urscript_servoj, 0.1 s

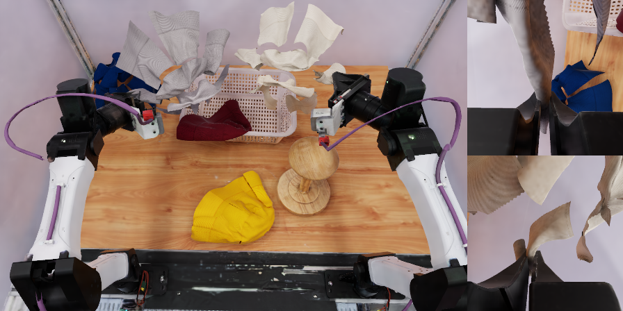R joints 8 68 70 -20 -31 -104, 382 -197 362, 74 62 -27, 16 23 96, 6. L joints 6 66 65 -26 37 90, 372 269 308, 77 -53 -36, -45 -5 -89, 7. Camera -170 13 951, 51 3 -86, 2 -100 -2
servoj([0.1370, 1.1839, 1.2212, -0.3554, -0.5356, -1.8211]) # right
rq_move(236) # right
servoj([0.0977, 1.1576, 1.1384, -0.4523, 0.6483, 1.5742]) # left
rq_move(234) # left

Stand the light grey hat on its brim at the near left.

servoj([0.0210, 1.1308, 1.2411, -0.4576, -0.4582, -1.7003]) # right
rq_move(255) # right
servoj([0.1483, 1.1191, 1.1597, -0.5264, 0.5255, 1.3983]) # left
rq_move(255) # left
